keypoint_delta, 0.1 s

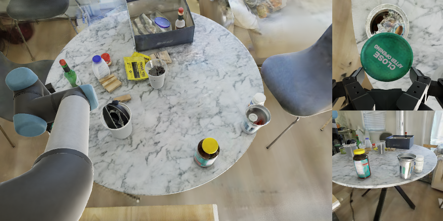R -399 832 365, 5 100 -7, 86 -1 51, 78. Camera 943, 0 89 46, 100 0 0

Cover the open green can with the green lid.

R497504506508499504491499495
